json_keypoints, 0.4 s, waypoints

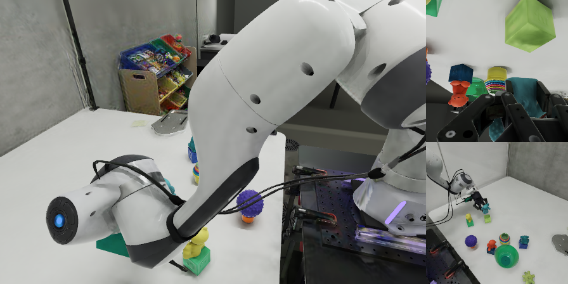R 587 125 133, -3 -76 -65, 100 -3 -1, 35. Camera 326 550 640, 21 -81 -54, -97 -26 0
{"arm": {"points": [591.0, 216.0, 211.4, 559.9, 125.9, 133.4, 614.9, 124.2, 132.9]}}

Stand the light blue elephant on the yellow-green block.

{"arm": {"points": [602.1, 223.8, 164.4, 590.0, 125.5, 95.8, 610.7, 125.4, 95.5]}}
